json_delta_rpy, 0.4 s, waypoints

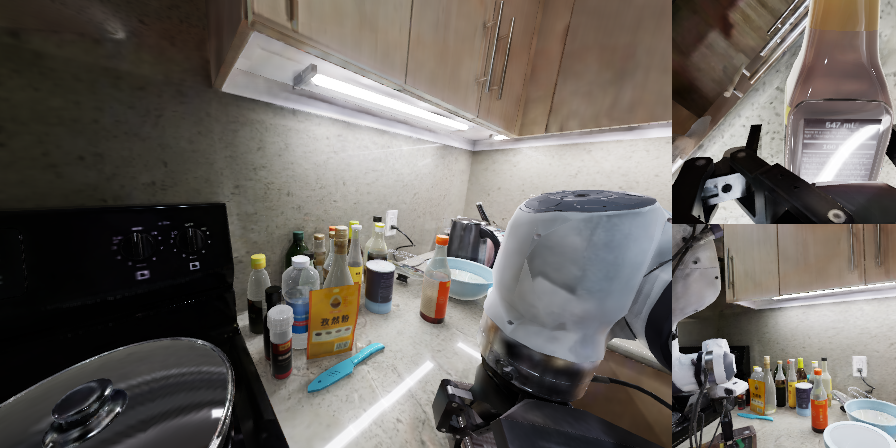R 435 101 41, 6 -8 -99, 70 72 -2, 88. Camera 378 394 393, 81 -54 -21, -55 -84 3

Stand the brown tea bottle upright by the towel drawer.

{"arm": {"position": {"x": 0.2, "y": 6.3, "z": -3.1}, "rotation": {"roll": 1.0, "pitch": -0.3, "yaw": -0.4}}}
